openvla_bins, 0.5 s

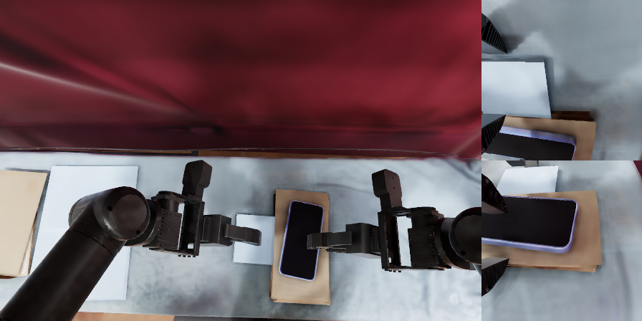R 169 179 726, -56 24 79, 82 25 51, 51. L 9 173 743, 59 31 75, 81 -14 -57, 69. Camera 780, -2 -34 -94

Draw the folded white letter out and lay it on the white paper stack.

128 128 128 128 128 128 136 129 128 127 129 129 128 135
